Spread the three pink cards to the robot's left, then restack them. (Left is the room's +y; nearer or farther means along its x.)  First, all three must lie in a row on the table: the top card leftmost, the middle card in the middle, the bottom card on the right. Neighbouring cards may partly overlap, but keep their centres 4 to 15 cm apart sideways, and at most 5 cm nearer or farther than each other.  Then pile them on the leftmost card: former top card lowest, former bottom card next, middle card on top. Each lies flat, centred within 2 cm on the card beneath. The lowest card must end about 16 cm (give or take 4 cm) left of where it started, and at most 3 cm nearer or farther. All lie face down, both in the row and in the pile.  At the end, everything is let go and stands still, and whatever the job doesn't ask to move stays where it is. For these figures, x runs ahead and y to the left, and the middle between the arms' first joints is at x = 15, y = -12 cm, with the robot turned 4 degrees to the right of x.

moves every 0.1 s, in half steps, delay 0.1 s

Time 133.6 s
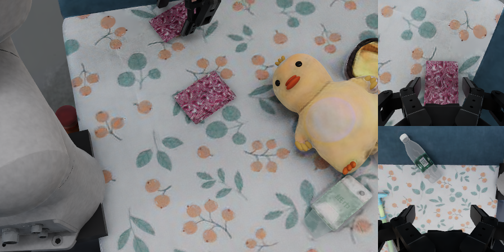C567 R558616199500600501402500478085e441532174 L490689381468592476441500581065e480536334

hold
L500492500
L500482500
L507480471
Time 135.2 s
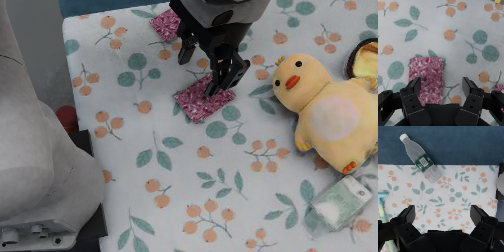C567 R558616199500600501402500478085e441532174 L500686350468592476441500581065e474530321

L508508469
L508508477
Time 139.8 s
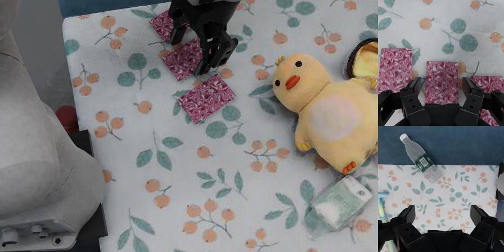C567 R558616199500600501402500478085e441532174 L496689362468592477442500581065e478533327

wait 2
L500490500
L500482500
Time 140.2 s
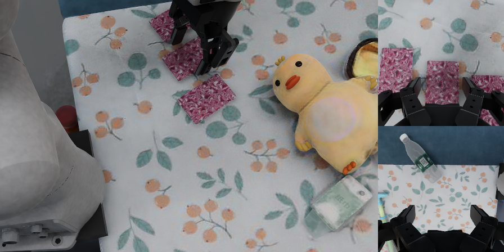C567 R558616199500600501402500478085e441532174 L497689362468592477442500581065e477532326

L509482471
L515488442
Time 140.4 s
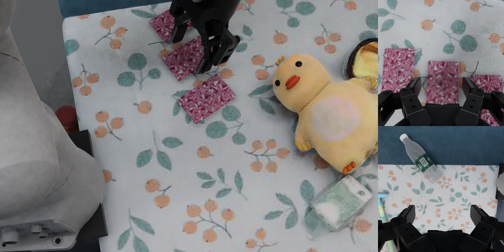C567 R558616199500600501402500478085e441532174 L497687361468592477441500581065e476531325

L520496429
L515498456
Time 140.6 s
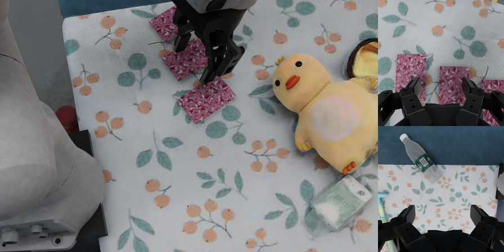C567 R558616199500600501402500478085e441532174 L499686354467592477442500581065e474530323

L509504473
L507508471499498498500
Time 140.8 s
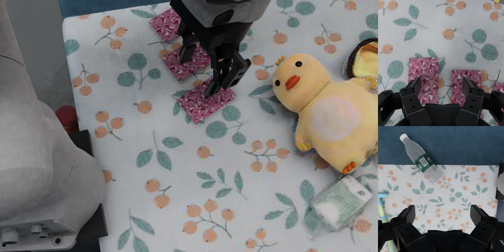C567 R558616199500600501402500478085e441532174 L500686350468592477442500581065e474530321

L511510464
L511508472
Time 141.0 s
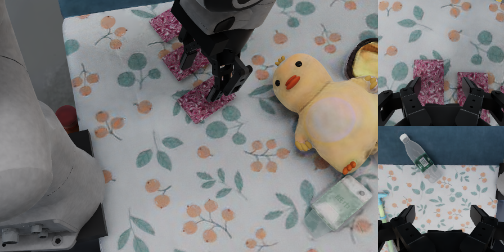C567 R558616199500600501402500478085e441532174 L501687347468592476441500581065e474530321

L507506481
L506506485
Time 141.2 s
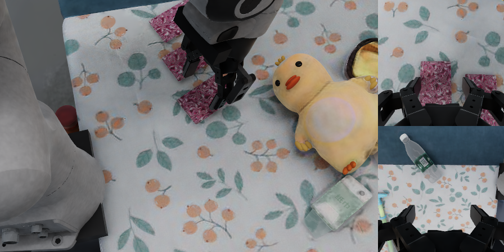C567 R558616199500600501402500478085e441532174 L502687344468592476441501581065e474530320

L503508486
L505506489
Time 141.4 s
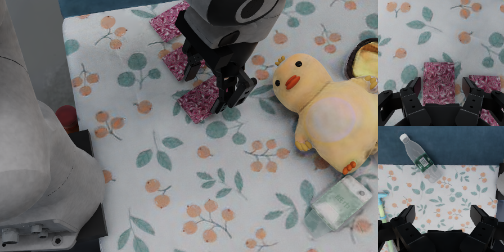C567 R558616199500600501402500478085e441532174 L503688343468592476441501581065e475530320

L502510492
L501514496
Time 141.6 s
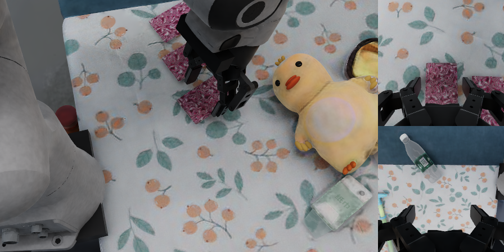C567 R558616199500600501402500478085e441532174 L503688342468592476441501581065e475530319

L500514500
L502508500
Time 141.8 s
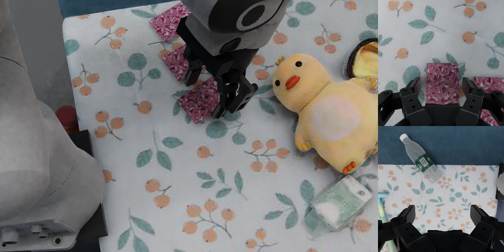C567 R558616199500600501402500478085e441532174 L503689341468592476441500581065e476530320

hold
hold
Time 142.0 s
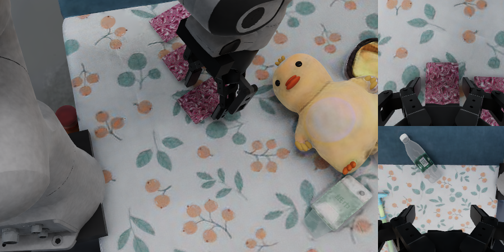C567 R558616199500600501402500478085e441532174 L503690342468592477441500581065e477531320

hold
hold
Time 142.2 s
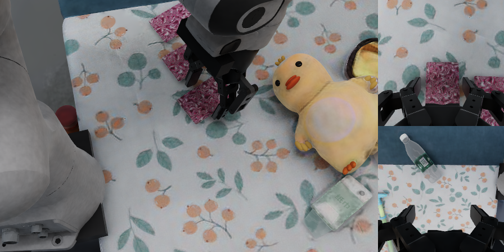C567 R558616199500600501402500478085e441532174 L503690342469592476441501581065e477531320

L500502502500500500475
L501502504500502500475
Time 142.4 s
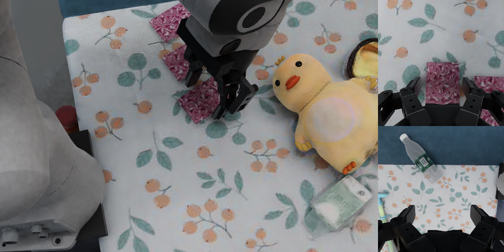C567 R558616199500600501402500478085e441532174 L503690342469592476441501581063e477531320

L501502504500502500478
L501502504502502500487
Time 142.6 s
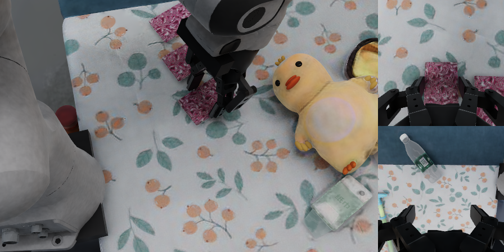C567 R558616199500600501402500478085e441532174 L503690342469592476442501581052e477531320

L500502502502500500488
L500502502502500500488
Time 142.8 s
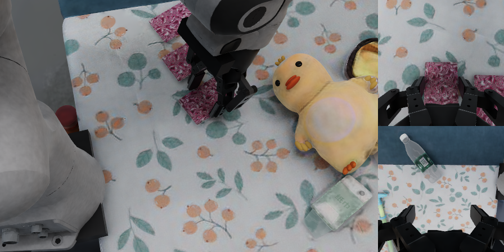C567 R558616199500600501402500478085e441532174 L503690342468592476442501581052e477531320

hold
hold
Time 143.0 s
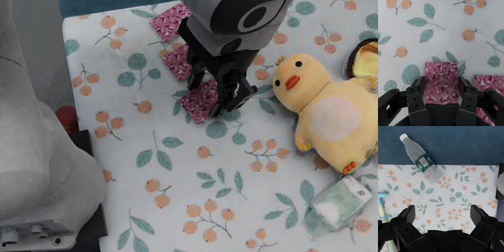C567 R558616199500600501402500478085e441532174 L503690342468592477442501581052e477531320

L499490504
L499480506
L488480532
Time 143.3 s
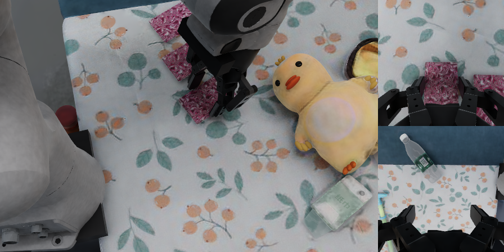C567 R558616199500600501402500478085e441532174 L504689342468592477442500581052e477530320

L478488556
L475498566
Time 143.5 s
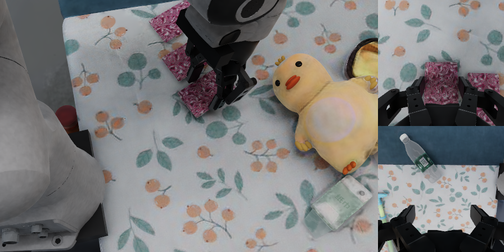C567 R558616199500600501402500478085e441532174 L502687346469592477442500581052e475530320

L479500561
L481498559
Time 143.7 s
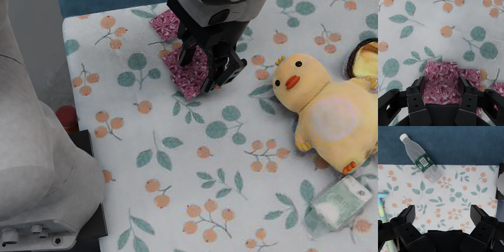C567 R558616199500600501402500478085e441532174 L500687353469592477442500581052e475530323

L477498568
L482496547
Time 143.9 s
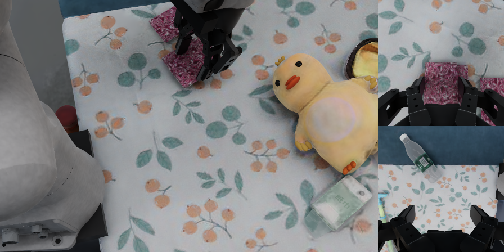C567 R558616199500600501402500478085e441532174 L497687360469592477442500581052e475531325

L485498544
L486498546500504502490
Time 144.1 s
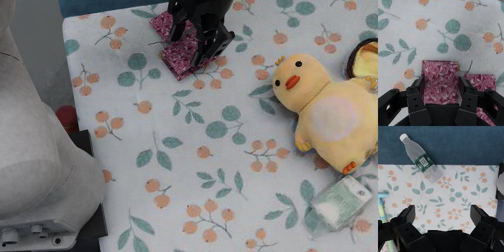C567 R558616199500600501402500478085e441532174 L496687365469592477442500581052e476532327

L479498559
L483498543
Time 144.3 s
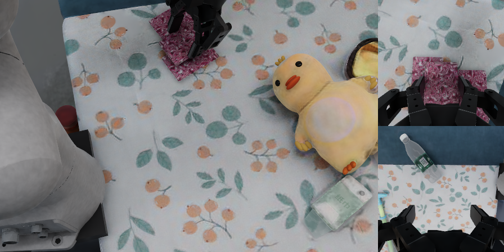C567 R558616199500600501402500478085e441532174 L494687370468592478443500582052e477533328

L491500529
L491500527
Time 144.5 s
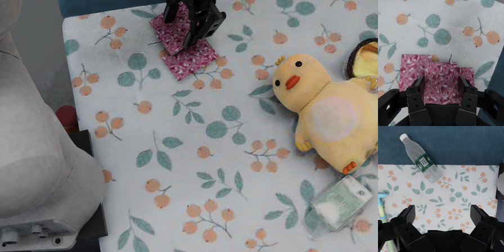C567 R558616199500600501402500478085e441532174 L492687374468592478443500582052e477534330

L491500527e493504519
L493498519e489502518
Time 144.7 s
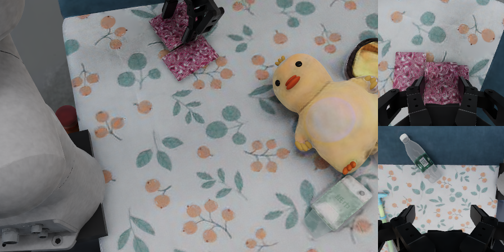C567 R558616199500600501402500478085e441532174 L492688377468592478443500582052e477534332

L494500515
L495500511
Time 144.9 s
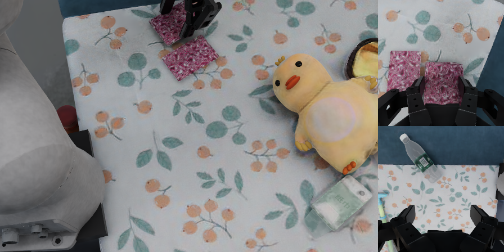C567 R558616199500600501402500478085e441532174 L491688379468592478443500582052e477535333

L497500514
L495498513
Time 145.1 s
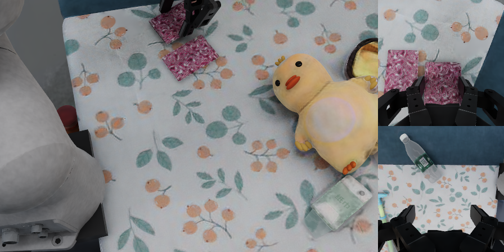C567 R558616199500600501402500478085e441532174 L491688380468592478443500582052e477535334

L496500507
L500504500
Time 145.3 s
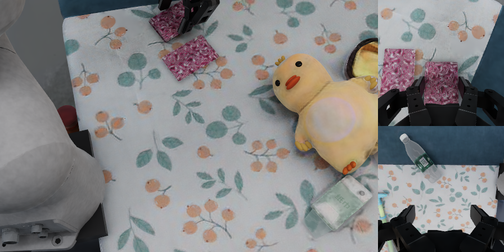C567 R558616199500600501402500478085e441532174 L490688381468592478443500582052e477535334

L500502500498500500514
L502498500500500500513e488498507
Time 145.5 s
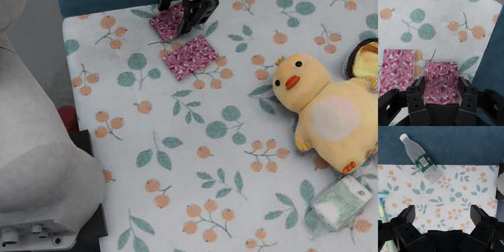C567 R558616199500600501402500478085e441532174 L490689381468592477443500582052e477535335

L502496500500500500513e486498507
L500496502500500500505
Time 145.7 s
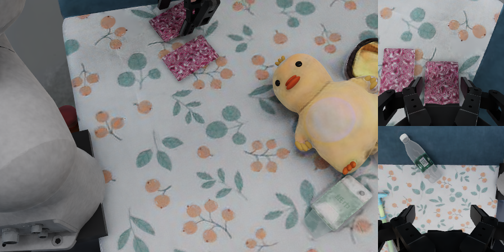C567 R558616199500600501402500478085e441532174 L490689381468592477443500582062e477536335

hold
hold
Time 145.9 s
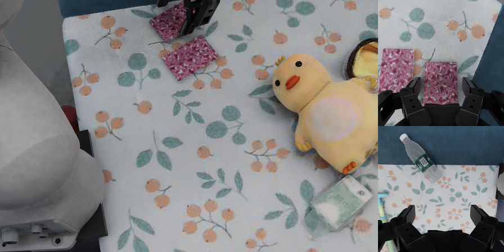C567 R558616199500600501402500478085e441532174 L490689381468592477443500582065e476535336

hold
hold
